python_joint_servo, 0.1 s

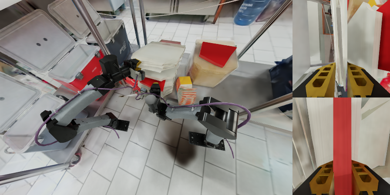R joints 73 107 57 43 69 -83, 275 38 203, 100 6 -5, 5 0 100, 21. L joints -29 61 58 -12 5 85, 316 136 339, 80 -55 -25, -27 5 -96, 18. Camera -75 -23 711, 43 19 -88, 18 -98 -12
right.servo_j([1.279, 1.873, 0.988, 0.759, 1.210, -1.451])
right.gripper.move(0.021)
left.servo_j([-0.511, 1.059, 1.007, -0.202, 0.086, 1.487])
left.gripper.move(0.018)

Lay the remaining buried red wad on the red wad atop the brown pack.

right.servo_j([1.282, 1.845, 1.016, 0.629, 1.179, -1.388])
right.gripper.move(0.000)
left.servo_j([-0.513, 1.058, 1.010, -0.169, 0.078, 1.492])
left.gripper.move(0.000)
